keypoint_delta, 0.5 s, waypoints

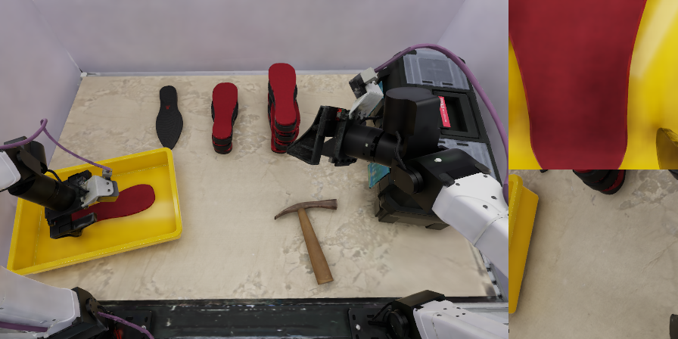R 108 477 316, -67 46 59, 73 57 38, 90. L -436 672 240, 16 99 7, 36 1 -93, 80. Camera 694, 0 87 49, 100 0 0

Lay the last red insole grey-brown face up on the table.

R502494499493486493493494504 L500500500502500496498500504
